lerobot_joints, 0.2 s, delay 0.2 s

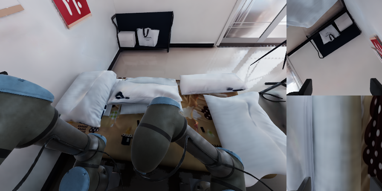R joints -19 -144 -122 -88 -25 -96, 514 33 89, 100 8 3, 3 0 -100, 87. L joints 1 -90 -93 -134 17 -11, 378 720 599, 96 -17 -21, 26 82 51, 88. Camera 68 -3 907, 62 11 -78, 12 -99 -5
{"right_j1.pos": -18.5, "right_j2.pos": -143.6, "right_j3.pos": -122.3, "right_j4.pos": -88.1, "right_j5.pos": -24.6, "right_j6.pos": -95.7, "right_grip.pos": 100, "left_j1.pos": 1.4, "left_j2.pos": -89.8, "left_j3.pos": -93.0, "left_j4.pos": -134.2, "left_j5.pos": 17.4, "left_j6.pos": -10.8, "left_grip.pos": 100}

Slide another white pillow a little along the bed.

{"right_j1.pos": -22.5, "right_j2.pos": -143.7, "right_j3.pos": -118.8, "right_j4.pos": -92.1, "right_j5.pos": -28.4, "right_j6.pos": -94.8, "right_grip.pos": 100, "left_j1.pos": 1.4, "left_j2.pos": -89.8, "left_j3.pos": -93.0, "left_j4.pos": -134.2, "left_j5.pos": 17.4, "left_j6.pos": -10.8, "left_grip.pos": 100}
